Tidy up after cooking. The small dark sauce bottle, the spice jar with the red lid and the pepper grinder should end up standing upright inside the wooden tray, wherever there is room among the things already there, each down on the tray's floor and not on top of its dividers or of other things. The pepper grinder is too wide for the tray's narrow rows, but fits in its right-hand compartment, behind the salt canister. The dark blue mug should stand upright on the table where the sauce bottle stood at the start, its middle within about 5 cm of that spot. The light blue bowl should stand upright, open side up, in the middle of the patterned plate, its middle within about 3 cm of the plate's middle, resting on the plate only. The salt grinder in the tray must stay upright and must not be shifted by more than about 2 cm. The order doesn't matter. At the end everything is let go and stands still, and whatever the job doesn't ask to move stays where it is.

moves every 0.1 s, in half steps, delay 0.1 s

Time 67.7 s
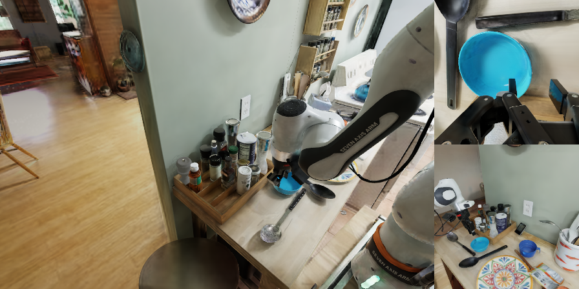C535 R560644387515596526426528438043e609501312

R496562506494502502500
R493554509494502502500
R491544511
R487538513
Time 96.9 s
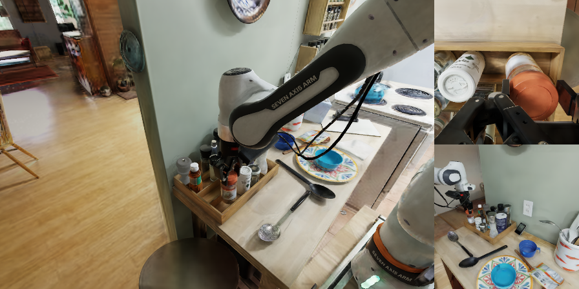C535 R512627372499600501429500429056e600502318

R490542501
R490538501
R490534503
R492532503
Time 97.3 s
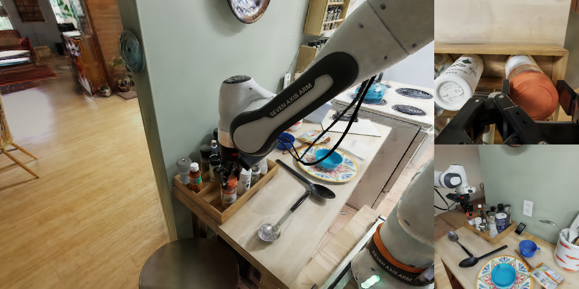C535 R512632372499600501430500429056e598503320

R492532503
R492528503
R492522503
R492516503
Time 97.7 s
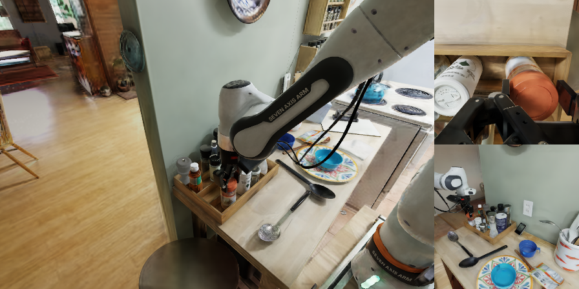C535 R511635372499600501430500429056e597503322

R492512503
R494512502
R492510503
R492508501
